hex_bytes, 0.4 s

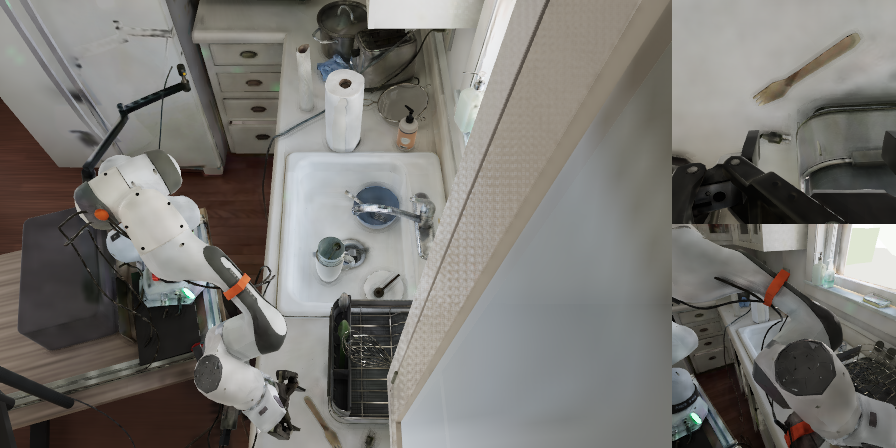R -89 1254 223, 46 89 -5, 10 0 99, 84. Camera 1399, 0 86 52, 100 0 0

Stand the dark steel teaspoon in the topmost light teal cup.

800802800800800800015
